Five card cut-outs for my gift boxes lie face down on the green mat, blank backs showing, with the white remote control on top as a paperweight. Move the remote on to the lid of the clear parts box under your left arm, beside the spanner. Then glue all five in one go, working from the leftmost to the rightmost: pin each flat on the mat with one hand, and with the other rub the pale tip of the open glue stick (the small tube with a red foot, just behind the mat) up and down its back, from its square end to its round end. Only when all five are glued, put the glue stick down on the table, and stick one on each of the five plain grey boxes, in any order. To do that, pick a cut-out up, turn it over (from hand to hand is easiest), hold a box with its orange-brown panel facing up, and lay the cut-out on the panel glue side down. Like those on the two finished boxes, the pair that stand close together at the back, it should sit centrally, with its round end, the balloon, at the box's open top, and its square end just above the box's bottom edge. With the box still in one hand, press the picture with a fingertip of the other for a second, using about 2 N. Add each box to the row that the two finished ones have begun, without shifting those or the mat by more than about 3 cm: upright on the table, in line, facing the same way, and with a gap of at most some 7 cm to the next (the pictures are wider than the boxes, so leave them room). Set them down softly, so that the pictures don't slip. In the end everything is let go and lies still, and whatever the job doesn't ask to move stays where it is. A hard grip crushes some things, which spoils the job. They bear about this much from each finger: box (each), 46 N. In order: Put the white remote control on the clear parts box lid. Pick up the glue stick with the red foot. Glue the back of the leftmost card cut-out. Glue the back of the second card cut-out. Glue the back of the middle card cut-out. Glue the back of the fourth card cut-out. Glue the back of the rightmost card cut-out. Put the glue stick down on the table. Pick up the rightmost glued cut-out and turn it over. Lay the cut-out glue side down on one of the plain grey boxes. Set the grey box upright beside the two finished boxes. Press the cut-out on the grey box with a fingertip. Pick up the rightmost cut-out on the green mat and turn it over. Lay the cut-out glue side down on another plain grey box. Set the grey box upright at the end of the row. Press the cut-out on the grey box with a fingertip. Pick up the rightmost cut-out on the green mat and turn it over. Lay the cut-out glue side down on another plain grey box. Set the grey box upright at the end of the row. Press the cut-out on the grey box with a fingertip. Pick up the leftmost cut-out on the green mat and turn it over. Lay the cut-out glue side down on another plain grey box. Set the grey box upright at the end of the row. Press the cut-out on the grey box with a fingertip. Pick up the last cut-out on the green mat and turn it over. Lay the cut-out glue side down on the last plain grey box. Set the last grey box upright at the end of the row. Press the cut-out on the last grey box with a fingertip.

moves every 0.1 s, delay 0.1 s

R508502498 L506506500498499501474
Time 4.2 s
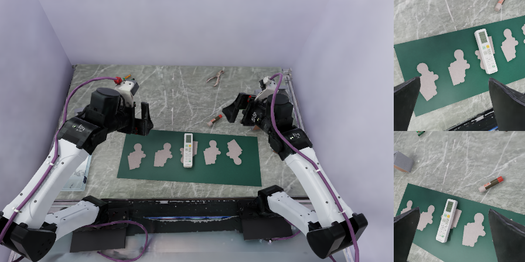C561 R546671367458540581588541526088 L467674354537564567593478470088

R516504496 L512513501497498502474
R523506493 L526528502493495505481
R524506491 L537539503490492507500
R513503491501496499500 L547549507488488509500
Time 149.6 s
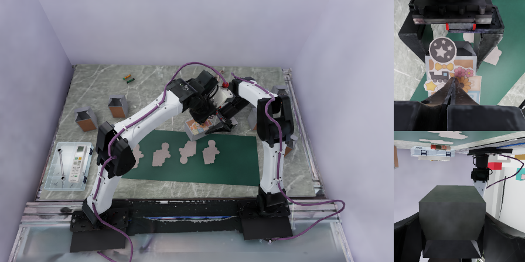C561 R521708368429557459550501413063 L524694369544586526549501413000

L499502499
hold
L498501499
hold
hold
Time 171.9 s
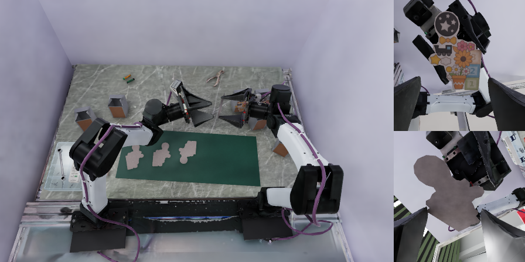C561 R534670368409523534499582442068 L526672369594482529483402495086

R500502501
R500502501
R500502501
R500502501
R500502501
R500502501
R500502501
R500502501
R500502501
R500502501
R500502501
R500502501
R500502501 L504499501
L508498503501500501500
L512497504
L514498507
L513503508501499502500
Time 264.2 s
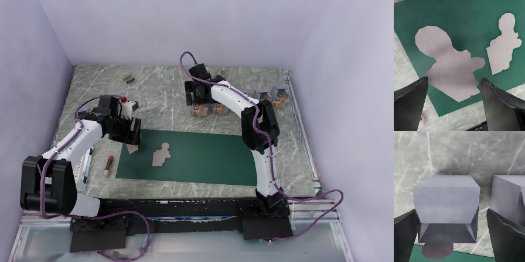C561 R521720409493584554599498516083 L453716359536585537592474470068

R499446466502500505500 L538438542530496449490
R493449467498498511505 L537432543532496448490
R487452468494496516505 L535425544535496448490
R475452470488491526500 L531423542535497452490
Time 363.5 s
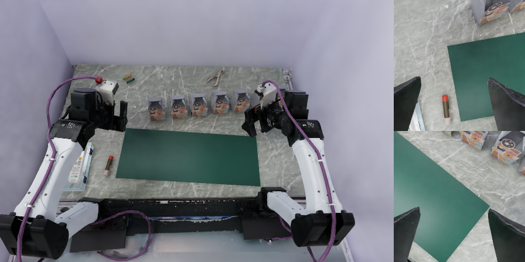C561 R564681364455562564582499558087 L442683364516566574598501478086

L505510498495503499500
L504510499496502499500
L503508499497502499500
L502505500
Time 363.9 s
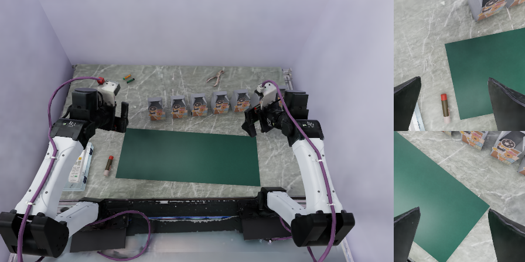C561 R564681364455562564582499558087 L443685363518568571597500476086

hold
hold
hold
hold
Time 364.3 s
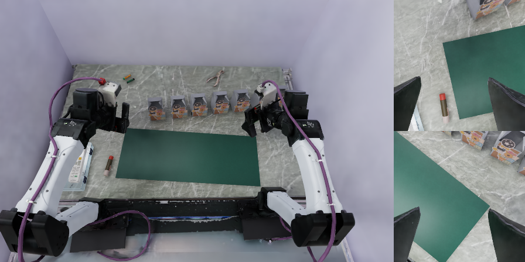C561 R564681364455562564582499558087 L443686363519569570597499475086

hold
hold
hold
hold
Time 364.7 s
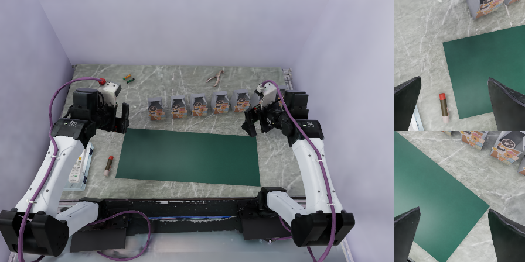C561 R564681364455562564582499558087 L443686363519569570597499475086

hold
hold
hold
hold
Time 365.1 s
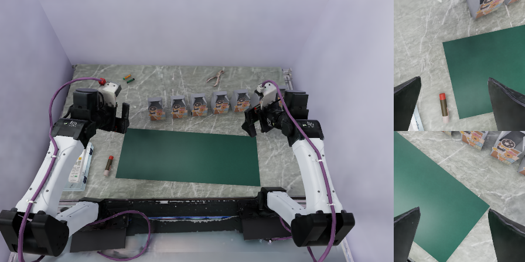C561 R564681364455562564582499558087 L443686363519569570597499475086

hold
hold
hold
hold
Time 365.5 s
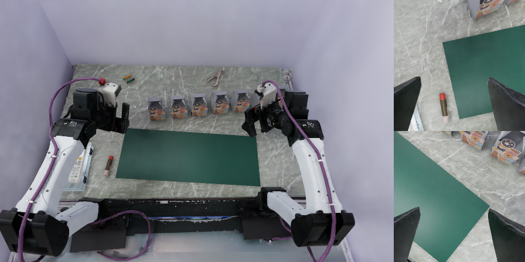C561 R564681364455562564582499558087 L443686363519569570597499475086

done
